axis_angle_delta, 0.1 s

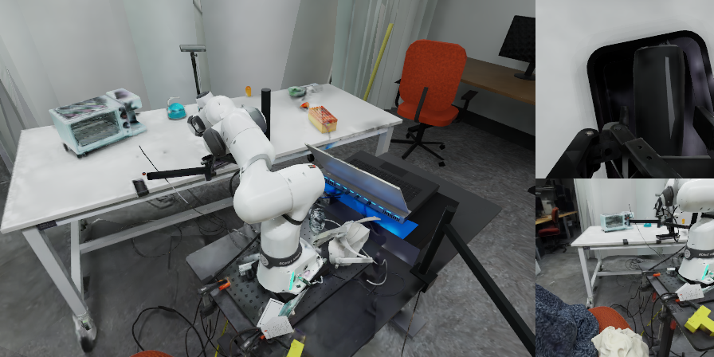R 743 -311 62, -6 -35 -94, -99 17 0, 63. Camera -478 425 890, 64 -51 -58, -62 -78 0

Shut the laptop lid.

position: -0.4 0.7 5.8; rotation: 0.92 0.36 0.18 0.5; gripper: 6.3
